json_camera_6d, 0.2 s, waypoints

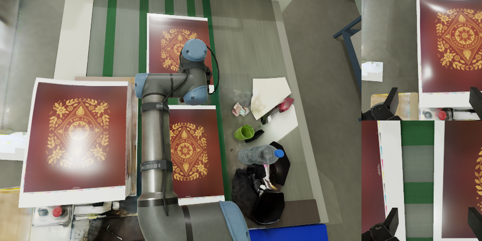R 1 -137 841, -13 26 96, 5 97 -25, 84. L -526 201 373, -16 -28 95, 99 0 17, 88. Camera 923, 14 -25 -96
{"right": {"position": [0.001, -0.137, 0.841], "rotation": [0.990, -0.010, 0.141, 0.046, 0.966, -0.253], "gripper": 0.084}, "left": {"position": [-0.526, 0.201, 0.373], "rotation": [0.048, -0.961, -0.271, 0.986, 0.003, 0.166], "gripper": 0.088}}

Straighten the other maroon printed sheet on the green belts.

{"right": {"position": [0.010, -0.101, 0.787], "rotation": [0.990, -0.009, 0.142, 0.047, 0.965, -0.260], "gripper": 0.087}, "left": {"position": [-0.526, 0.201, 0.373], "rotation": [0.048, -0.961, -0.271, 0.986, 0.003, 0.166], "gripper": 0.088}}
